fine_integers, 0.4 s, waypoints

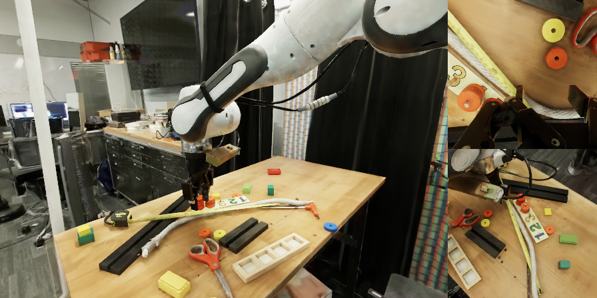R 647 108 84, -1 0 -100, -36 93 1, 57. Camera 130 478 406, 71 -66 -24, -69 -73 -4
64727,10752,8387,5685,-30818,-59,5660

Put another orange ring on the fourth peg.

61066,12616,5632,1612,-31306,-40,5596
